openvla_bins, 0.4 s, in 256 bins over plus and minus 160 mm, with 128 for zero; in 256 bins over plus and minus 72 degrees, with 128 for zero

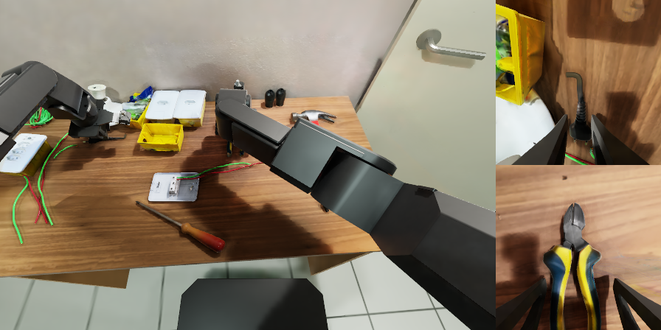R -26 -96 652, 3 24 97, 100 6 -5, 69. L -408 -91 627, -11 31 95, 4 95 -30, 24. Base. Camera 525, 0 -53 -85

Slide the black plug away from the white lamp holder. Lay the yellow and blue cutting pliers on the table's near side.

127 128 134 129 128 127 175 127 132 135 127 127 128 61 128 128 128
